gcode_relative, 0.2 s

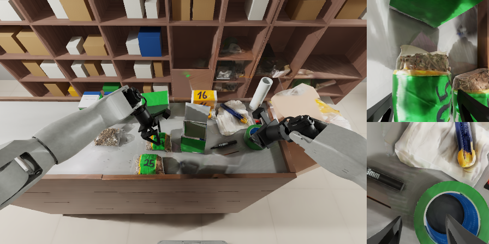R 531 -235 81, 39 32 -87, 64 -77 1, 49. L 536 168 47, -41 -45 -80, -89 -2 46, 69. Base. Camera 158 60 727, 56 0 -83, 0 -100 0

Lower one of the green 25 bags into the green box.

T1 G91 G1 X0.0 Y0.0 Z0.0 A0.0 B0.0 C0.0 S50.4
T2 G91 G1 X13.2 Y-0.6 Z7.6 A-0.7 B0.7 C0.1 S70.1
